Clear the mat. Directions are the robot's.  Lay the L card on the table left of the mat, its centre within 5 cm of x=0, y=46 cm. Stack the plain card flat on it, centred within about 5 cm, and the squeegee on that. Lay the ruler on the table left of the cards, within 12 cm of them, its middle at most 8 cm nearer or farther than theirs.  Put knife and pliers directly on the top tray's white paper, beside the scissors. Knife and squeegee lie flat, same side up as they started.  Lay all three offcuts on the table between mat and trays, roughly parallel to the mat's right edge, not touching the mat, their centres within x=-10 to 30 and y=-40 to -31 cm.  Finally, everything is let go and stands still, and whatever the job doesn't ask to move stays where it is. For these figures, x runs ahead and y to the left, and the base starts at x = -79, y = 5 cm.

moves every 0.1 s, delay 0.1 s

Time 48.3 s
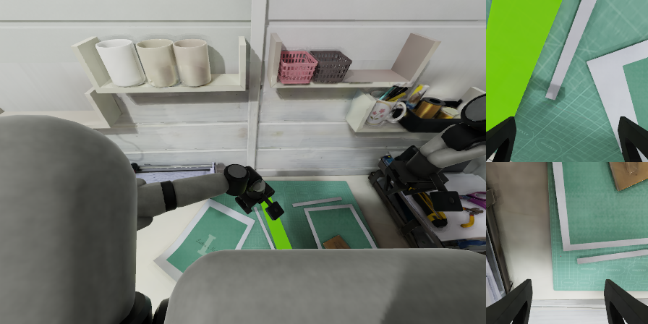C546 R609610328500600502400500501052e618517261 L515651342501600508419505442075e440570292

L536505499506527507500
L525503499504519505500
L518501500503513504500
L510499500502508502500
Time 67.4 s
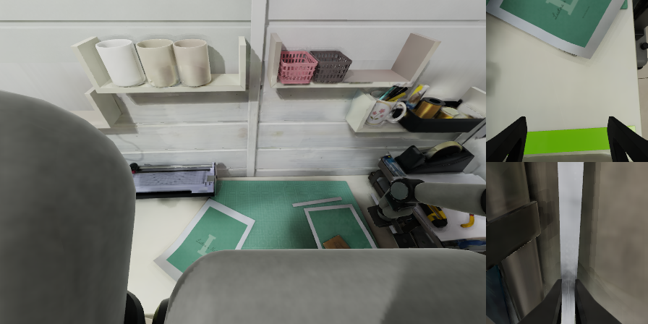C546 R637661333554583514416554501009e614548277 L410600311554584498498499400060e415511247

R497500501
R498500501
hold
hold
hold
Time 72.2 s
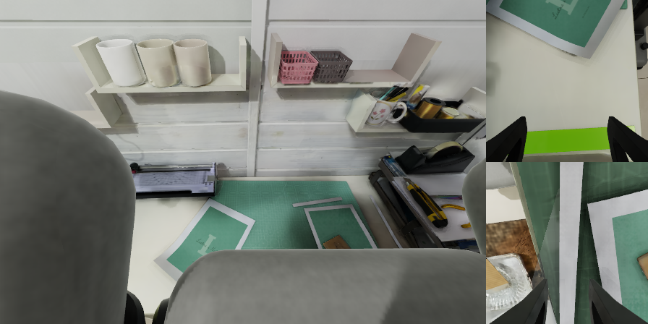C546 R582658276500600499515501599029e621537256 L410600311554584498498499400060e415511247

R499506500e497504508
R499504505502500500500
R499504511503501500500
R501505503
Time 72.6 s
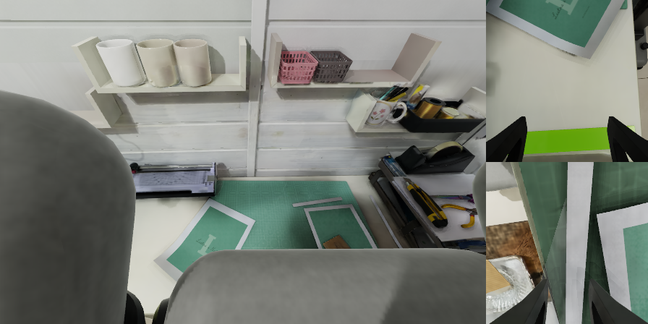C546 R581660275500600499516501599029e621539258 L410600311554584498498499400060e415511247

R500505502
R501507501
R502506502
R501504503
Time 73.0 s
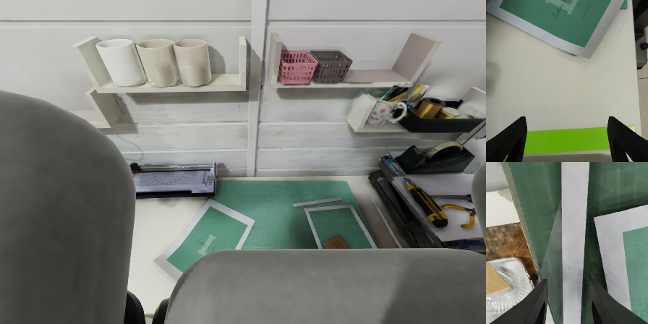C546 R581662275500600499517501599029e620541259 L410600311554584498498499400060e415511247

R501502502
R500502503
R500503502
R501503502
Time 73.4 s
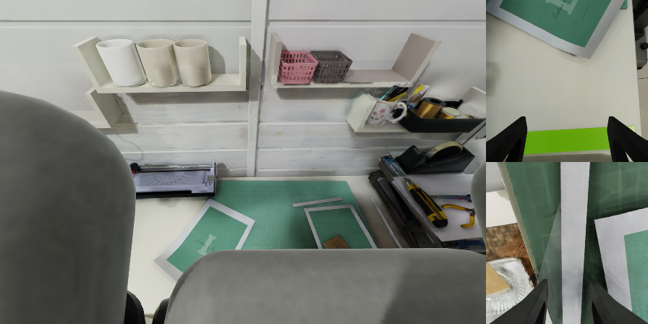C546 R581663275500600499517501599029e620542259 L410600311554584498498499400060e415511247

R501503502
R501503502
R501503503
R501503502
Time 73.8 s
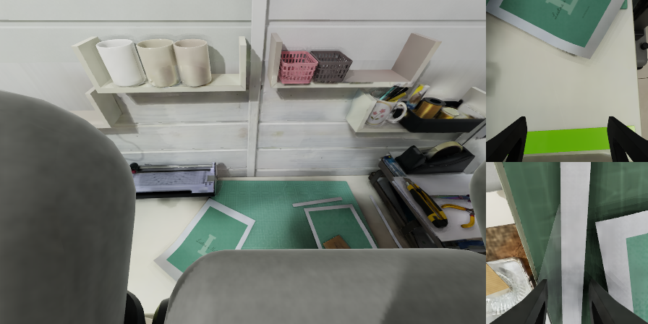C546 R581664275501600499517501599029e620543259 L410600311554584498498499400060e415511247

R500500500
hold
R500499500
R500498500
hold
R500499501500500500470
R499499501500500500470
R499499501500500500485
R500499500500500500488
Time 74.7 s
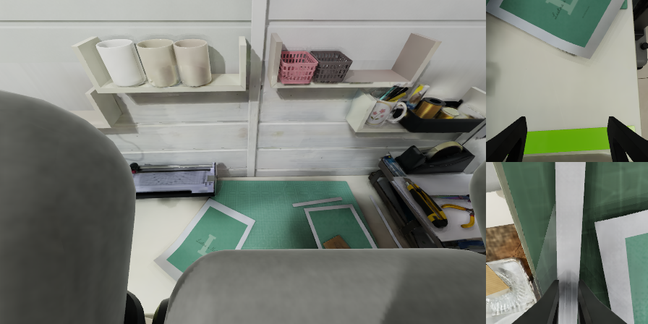C546 R581664275501600500517500599013e620543259 L410600311554584498498499400060e415511247

R500499500500500500488
R500499500500500500488
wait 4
R500490501
R500481502
R508477510499495498490
R515479515498490497490
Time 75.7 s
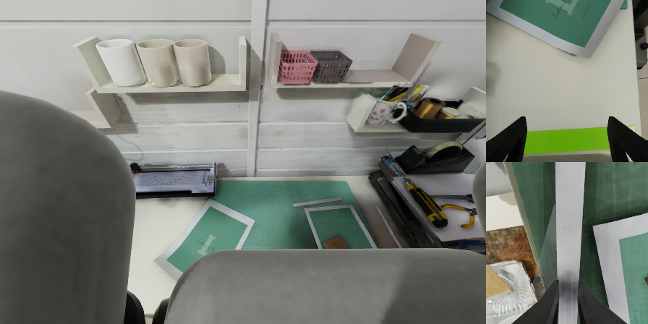C546 R579659275499600499516501599013e620539258 L410600311554584498498499400060e415511247

R521487528497480495490
R522495535495473495490
R527499543495468494490
R527499545494465494490
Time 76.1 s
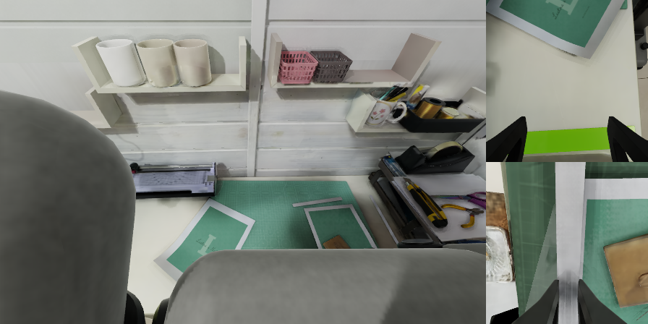C546 R586655283506600494491507599013e620533258 L410600311554584498498499400060e415511247

R528498547494465493490
R528498549494465493490
R528498547493464493490
R528498546493464493490
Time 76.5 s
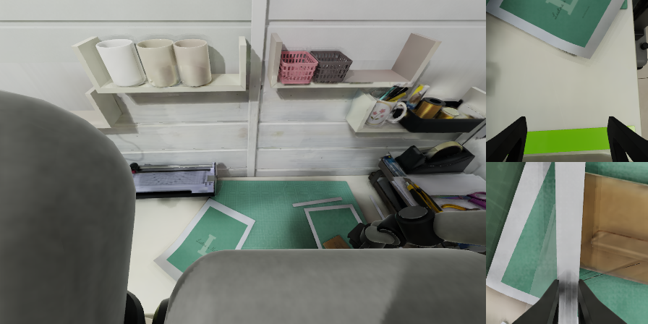C546 R597656302519598489440520578013e618533265 L410600311554584498498499400060e415511247

R528498546494465493490
R527498546494465493490
R526498545494466493490
R523498545494467494490
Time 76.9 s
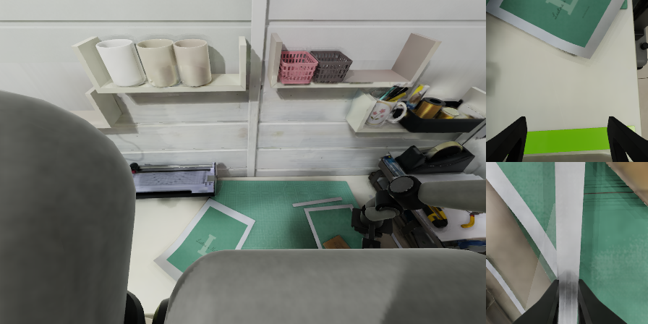C546 R609656319533594492413534536013e615537275 L410600311554584498498499400060e415511247

R523502537495473495490
R525505530496480496490
R529511515498489498490
R531515505499497499490
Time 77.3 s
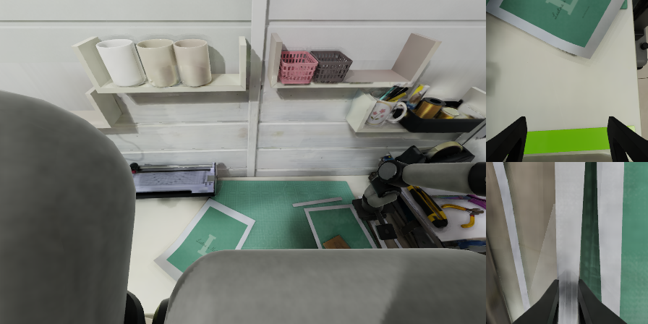C546 R619657334541591501409541502013e610543283 L410600311554584498498499400060e415511247

R525516496
R518512496
R506505501
R503500501
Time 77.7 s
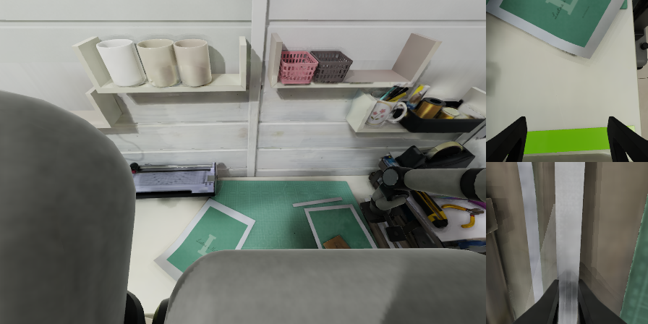C546 R628662333541591500409541501013e609547285 L410600311554584498498499400060e415511247

R501499500
hold
R502499500
R502499500
R502499500
hold
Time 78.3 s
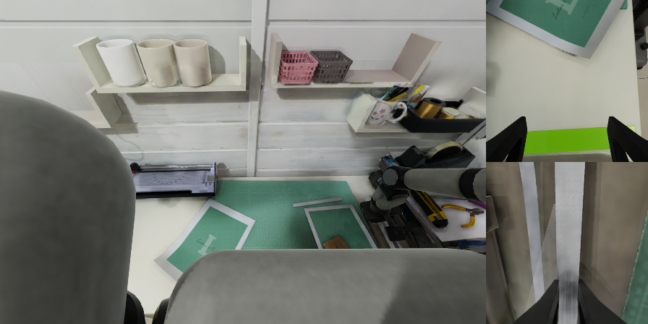C546 R629662334541591500409541500013e609547285 L410600311554584498498499400060e415511247

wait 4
R500499500500500500514
R500499500500500500511
R500499500500500500509
hold
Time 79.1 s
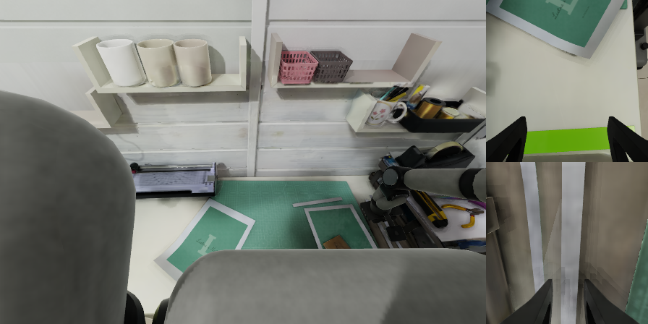C546 R629662334541591500409541500023e609547285 L410600311554584498498499400060e415511247

hold
hold
R495493500
R490485500
R473476502
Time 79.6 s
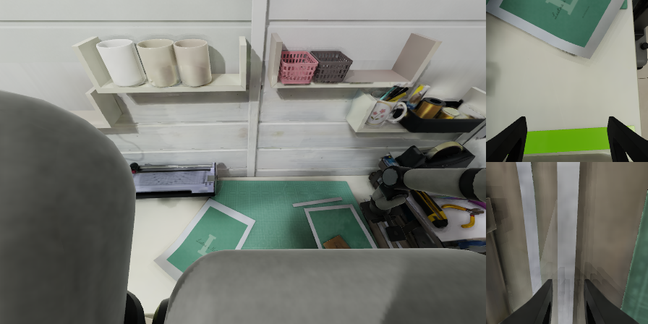C546 R627661333540592500408540500023e609546285 L410600311554584498498499400060e415511247

R466470502501501499500
R462476507503509502500
R466484511505517504500
R471492516506525505500
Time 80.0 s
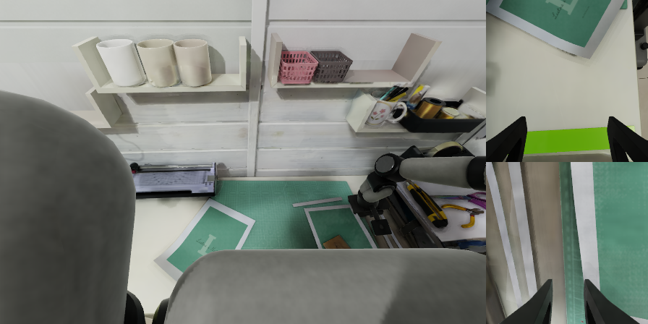C546 R612653334537593497408538508023e610541284 L410600311554584498498499400060e415511247

R470497520507530506500
R470500522508533507500
R470504516506533508500
R471504514505533508506
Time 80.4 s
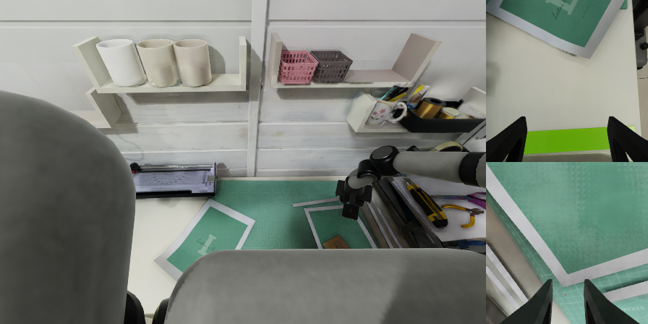C546 R600652343526596494418525551023e609542285 L410600311554584498498499400060e415511247

R467503517506533508506
R465503517506532508505
R466503516506532508500
R470503514505530507500
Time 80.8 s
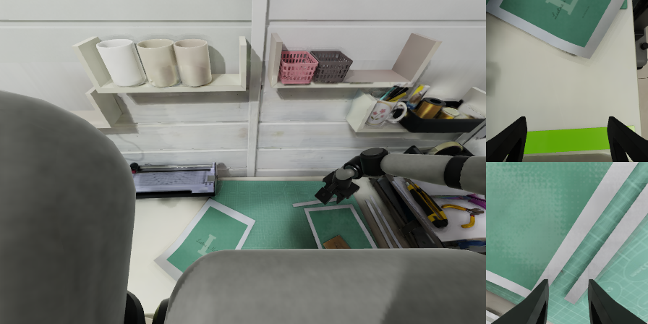C546 R589653351511599495450510586029e608547286 L410600311554584498498499400060e415511247

R472502513505527507500
R478501509504519506500
R483501505502512504500
R492500502500506502500
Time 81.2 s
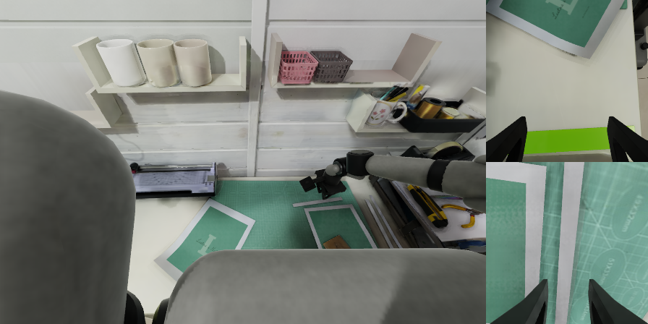C546 R580654356502600499480501598029e607551287 L410600311554584498498499400060e415511247

R495499500e501505498
R498499499e502503497
R499500496
R502501495
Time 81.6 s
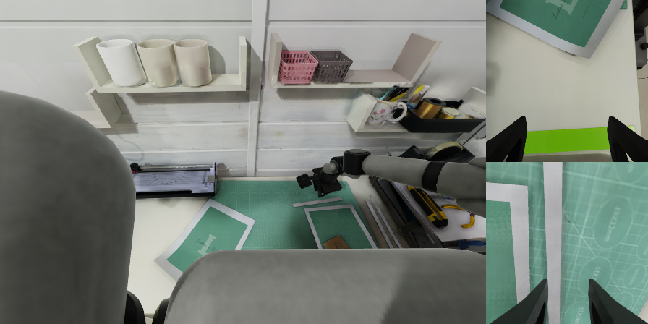C546 R577653358499600501483499598029e606553287 L410600311554584498498499400060e415511247

R503500496
R502500497
R501500498
hold
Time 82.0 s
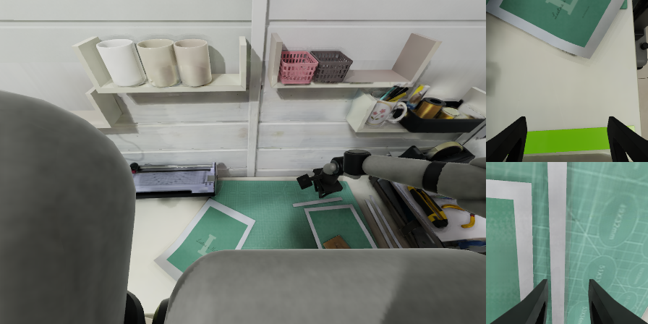C546 R577654357500600500483500599029e606553287 L410600311554584498498499400060e415511247

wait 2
R500502498
R500505498
R501505498
R501506499501501500500
R501506500
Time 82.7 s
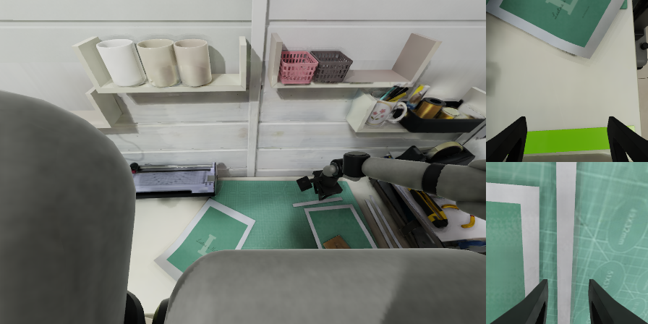C546 R577655355500600499483501599029e606554287 L410600311554584498498499400060e415511247

R501506501
R503506501
R502507502501501500500
R500506502
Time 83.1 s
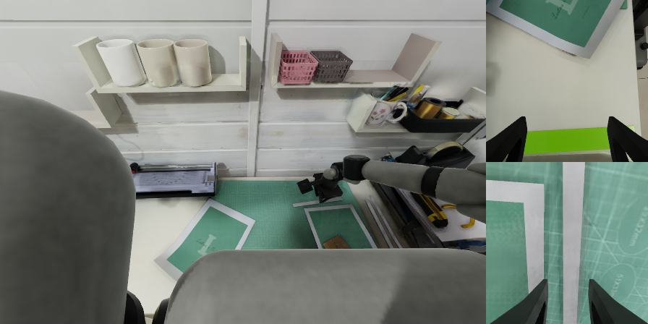C546 R578657354500600498484502599029e606555287 L410600311554584498498499400060e415511247

R498506503
R499506504
R499504504
R499504504
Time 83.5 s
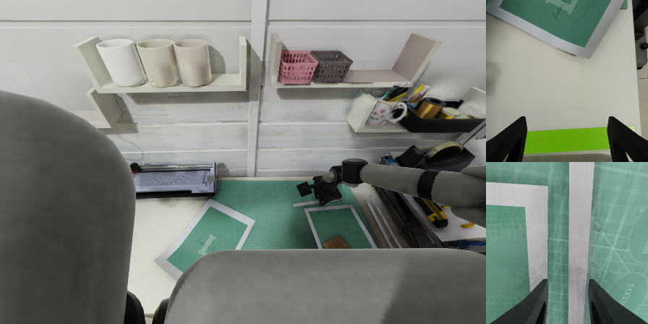C546 R579661353500600497485503599029e606557287 L410600311554584498498499400060e415511247

R499504506
R499504506
R498502505
R498500506
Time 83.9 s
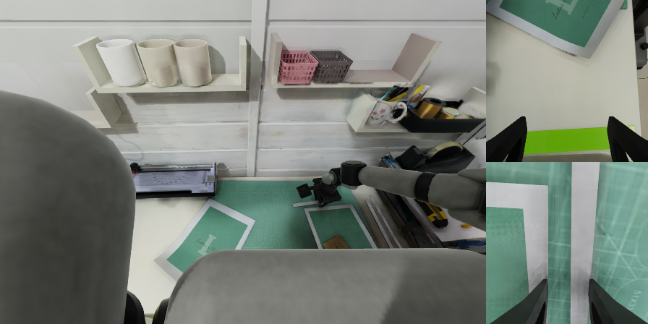C546 R579663353501600497486503599029e605558287 L410600311554584498498499400060e415511247

R498501506
R498501506
R498502504
R498502503
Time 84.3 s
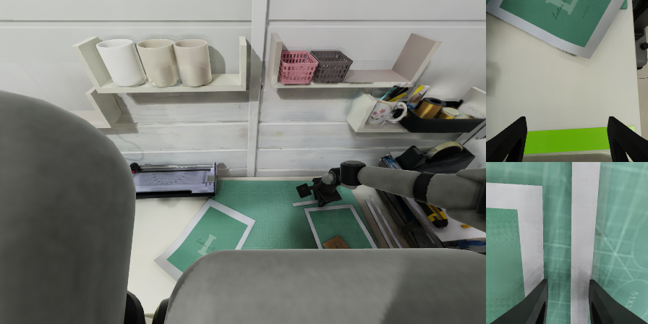C546 R579663353501600498486502599029e605559287 L410600311554584498498499400060e415511247

R498503503
R500500500500500500500
R500500500
hold
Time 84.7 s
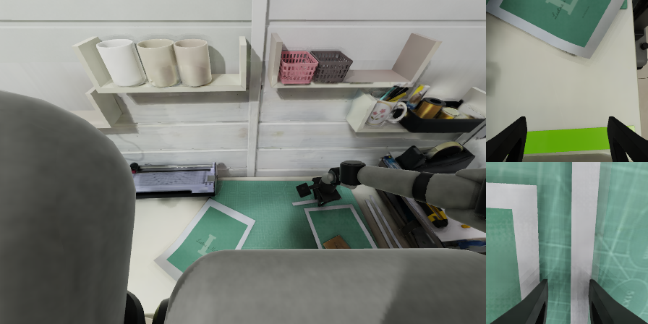C546 R579663354501600498486502599029e605559287 L410600311554584498498499400060e415511247

hold
R499500501501500500470
R499500501501500500470
R500500500500500500485
hold
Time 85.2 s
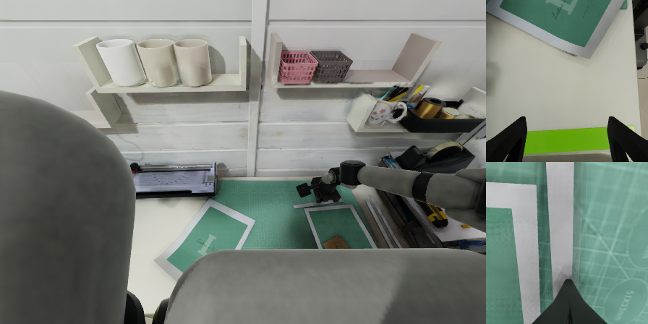C546 R579663354501600499486502599000e605559287 L410600311554584498498499400060e415511247

hold
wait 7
R500490502500500500514
R500480503500500500509
R499472502501500500530
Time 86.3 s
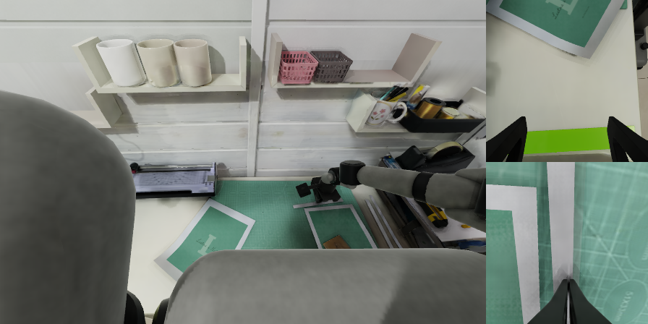C546 R578663354500600499485502599005e605558287 L410600311554584498498499400060e415511247

R503468504502500500522
R505479503501501500512
R505490501
R502496499
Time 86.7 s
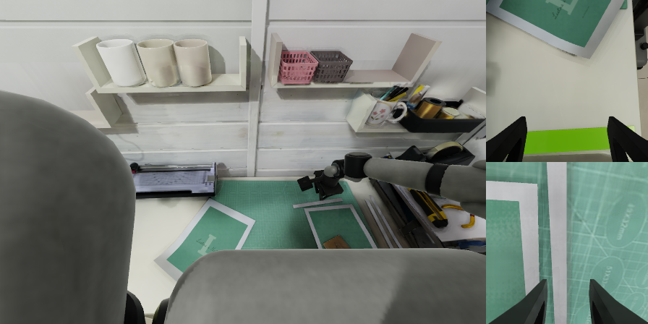C546 R578654355500600501485499599030e607553286 L410600311554584498498499400060e415511247

R501496499
R501496499
R501496499
R501497500
R501498501
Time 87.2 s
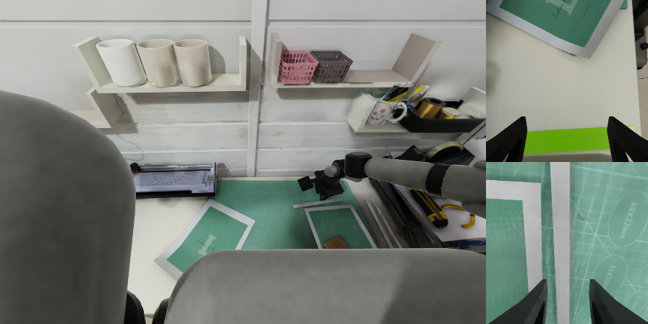C546 R578654355500600500486500599030e607553286 L410600311554584498498499400060e415511247

R500498501
hold
R499502500
R499505500
R499504501
R499506501
R499508502500499499500
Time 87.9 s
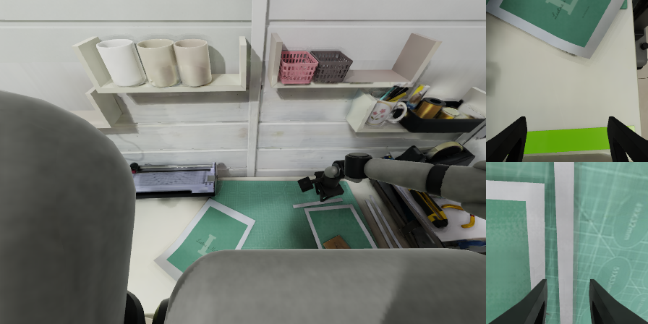C546 R578655354500600499486501599030e607553286 L410600311554584498498499400060e415511247

R499508502
R497507502
R498507502
R498507502
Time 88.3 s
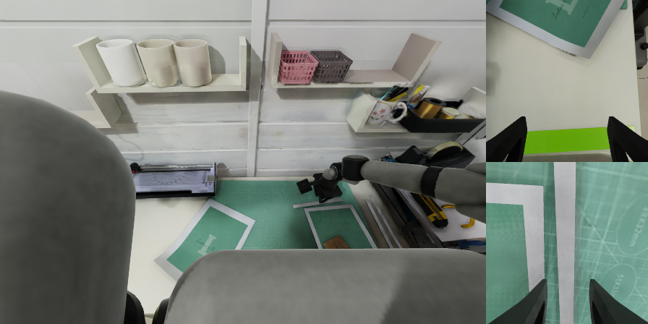C546 R578658354501600499486502599030e606555287 L410600311554584498498499400060e415511247

R498507502
R498507503
R498505504
R498505504
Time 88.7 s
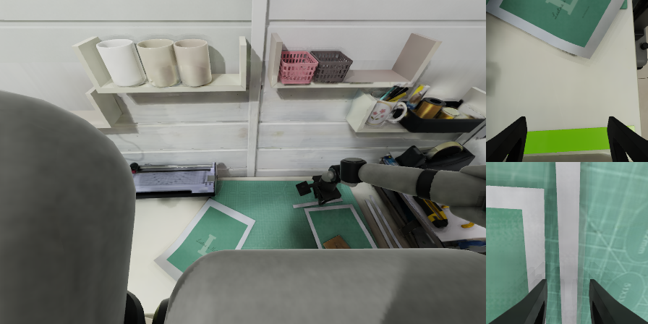C546 R578660353501600498486502599030e605557287 L410600311554584498498499400060e415511247

R498506504
R498506503
R498504502
R498503504
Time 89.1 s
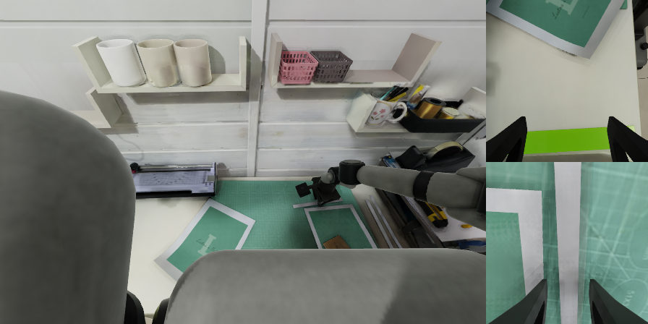C546 R578663353501600498486502599030e605558287 L410600311554584498498499400060e415511247

R498502505
R498502504
R498503503
R499503503
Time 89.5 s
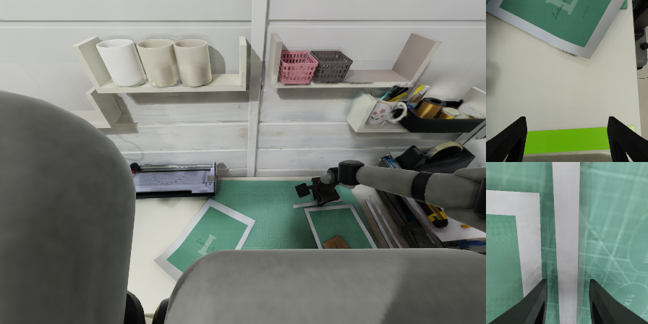C546 R578663354501600498486502599030e604559288 L410600311554584498498499400060e415511247

R499503503
R498503503
R498503502
R500500500500500500500
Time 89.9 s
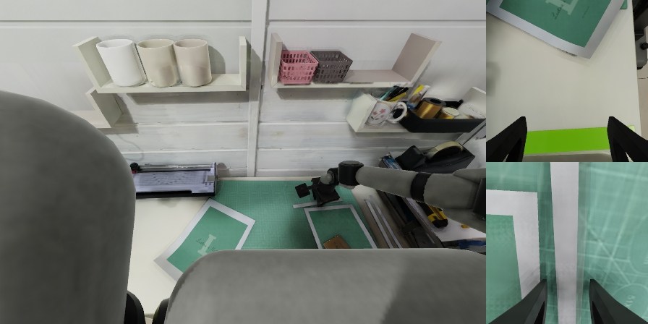C546 R578664354501600498486502599030e604559288 L410600311554584498498499400060e415511247

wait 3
R499500501501500500469
R500500500500500500469
R500500501500500500484
R500500500500500500489
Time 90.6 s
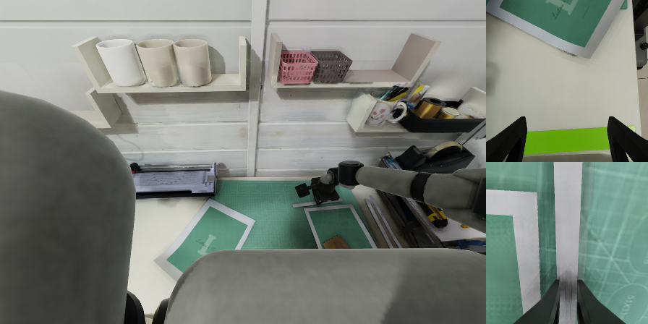C546 R578664354501600498486502599012e604559288 L410600311554584498498499400060e415511247

R500500500500500500489
R500500500500500500489
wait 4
R499491500
R499482501
R502476499500495500490
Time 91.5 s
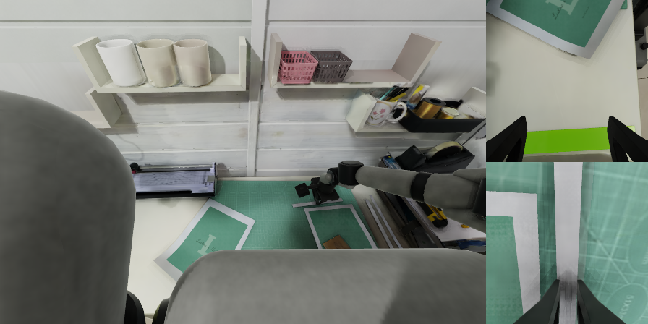C546 R577663354500600498486502599012e605558288 L410600311554584498498499400060e415511247

R509474499499491498490
R518484491498482497490
R522494487497474496490
R530498482496469495490
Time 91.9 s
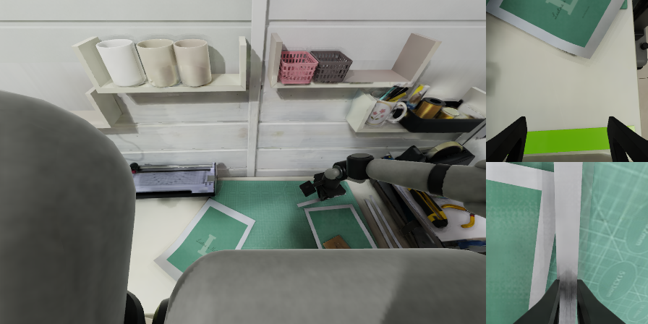C546 R580656352502600497467503594012e608552286 L410600311554584498498499400060e415511247

R535499481495467494490
R538497483496466494490
R535497484497466495490
R532497483497465495490
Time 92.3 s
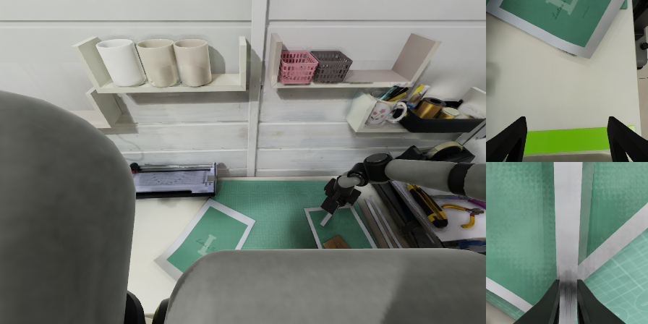C546 R591656345511599494431512572012e610548284 L410600311554584498498499400060e415511247

R533498482496465495490
R532497483496467495490
R531497484497469495490
R531501487497475496490
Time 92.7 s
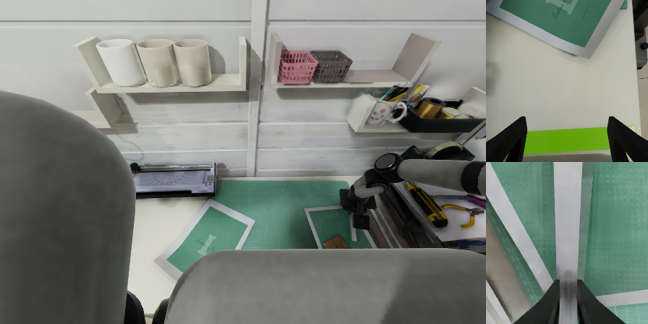C546 R603657338520598497406520528012e610545283 L410600311554584498498499400060e415511247

R532504490497481497490
R533510494499491499490
R532515495
R524515496
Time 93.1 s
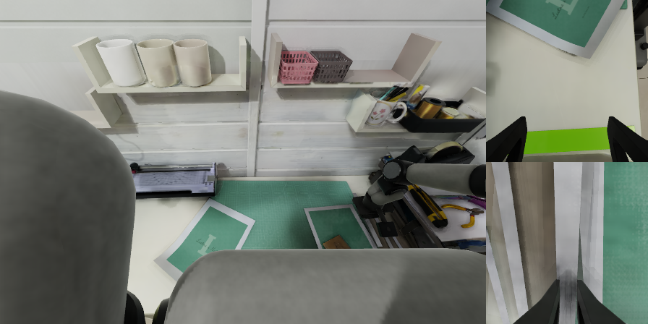C546 R616658335524597501403524500012e611545282 L410600311554584498498499400060e415511247

R513510500
R502504503
R500501503
R499499503
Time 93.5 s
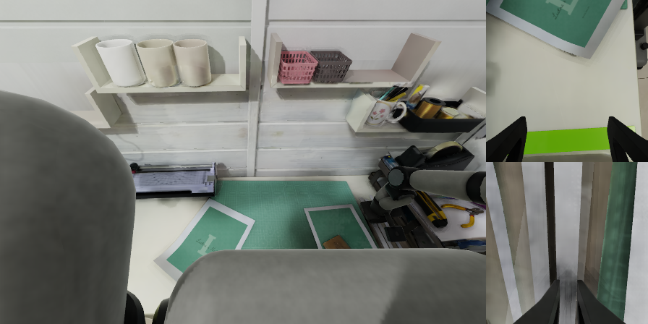C546 R624663333525597500403525501012e610548283 L410600311554584498498499400060e415511247

R499499503
R499499502
R499498502
R500498502
R499498502
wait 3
R500499500500499500514
R500500500500499500511
R500500499500500500509
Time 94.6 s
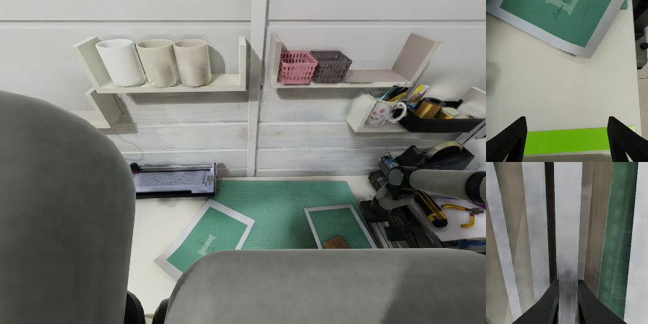C546 R624663333524597500403524500017e610548283 L410600311554584498498499400060e415511247

hold
hold
hold
R496492500
R491485500
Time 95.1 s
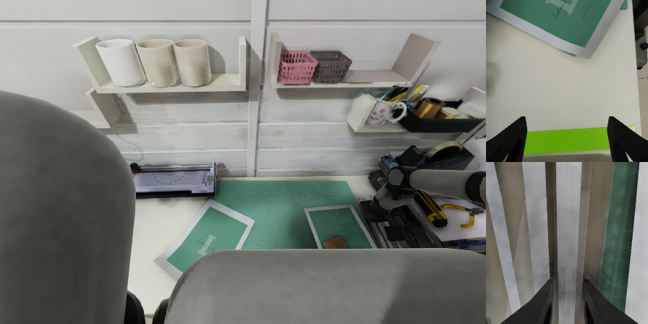C546 R624663334524597501403524500022e610548283 L410600311554584498498499400060e415511247

R477477500
R468472499499500499500
R456476486490494501518
R452481474482488502518
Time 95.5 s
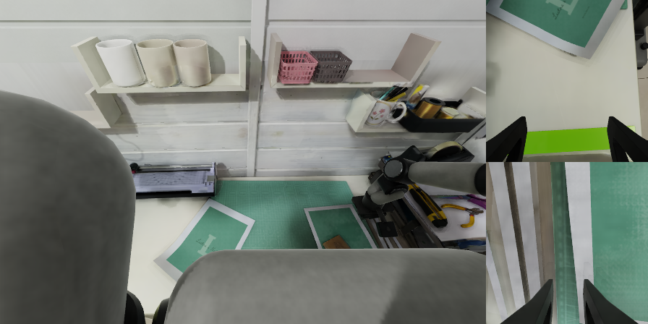C546 R611655333523597499403523499026e611543282 L410600311554584498498499400060e415511247

R452490464475484504534
R449495461472482506526
R457497463474484505532
R464498466476485504520
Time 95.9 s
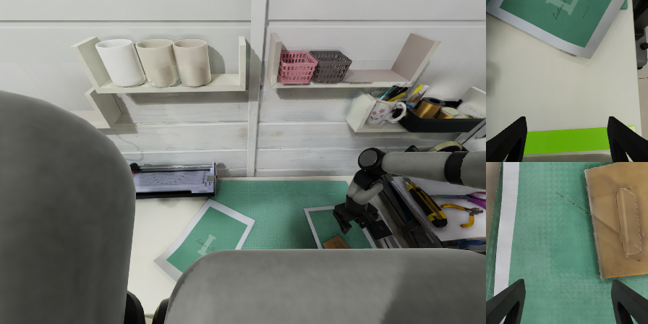C546 R592651318520593470405511472067e606544288 L410600311554584498498499400060e415511247

R475498477483489502517
R482499484489492502509
R494499490494496500505
R500499495e495497503
